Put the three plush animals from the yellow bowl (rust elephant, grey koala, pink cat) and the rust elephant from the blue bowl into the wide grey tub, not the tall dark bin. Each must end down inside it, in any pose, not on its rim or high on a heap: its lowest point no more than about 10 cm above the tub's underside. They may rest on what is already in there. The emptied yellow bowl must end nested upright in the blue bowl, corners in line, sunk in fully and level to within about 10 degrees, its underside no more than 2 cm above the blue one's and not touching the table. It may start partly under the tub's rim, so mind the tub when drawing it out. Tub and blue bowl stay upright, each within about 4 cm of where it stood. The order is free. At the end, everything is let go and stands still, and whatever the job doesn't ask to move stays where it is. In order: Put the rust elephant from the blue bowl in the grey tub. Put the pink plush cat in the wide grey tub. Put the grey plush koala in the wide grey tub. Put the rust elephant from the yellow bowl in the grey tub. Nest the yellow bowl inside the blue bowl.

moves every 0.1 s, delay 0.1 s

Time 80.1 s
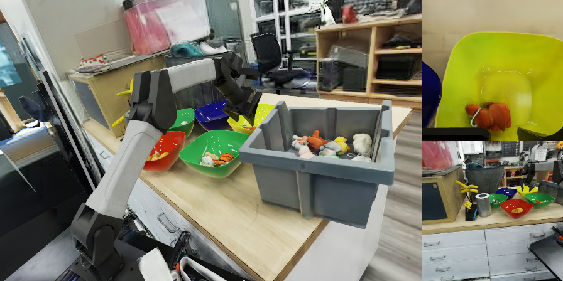C528 R510595444541582540566504425072

R505519505
R505517504500500500500
R504518503
R502520502
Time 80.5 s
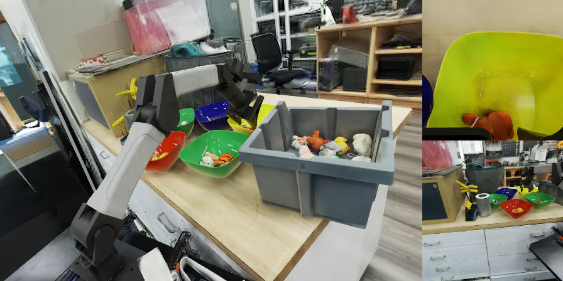C528 R512599446542581540565504424072

R503519501498500502500
R503517500
R504516500
R503514499
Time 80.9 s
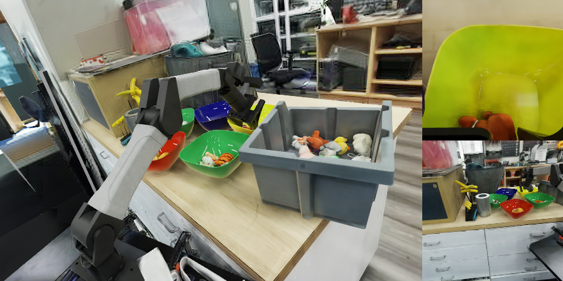C528 R512602446542582539565503424072

R504515499
R504518498
R503518498498500502495
R502517497497500502495
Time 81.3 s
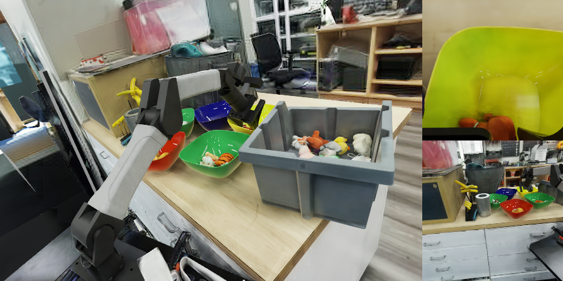C528 R513602447542582540565504424072

R502515496498500502495
R503512497498500501495
R502511497499500501495
R503510497499500501495
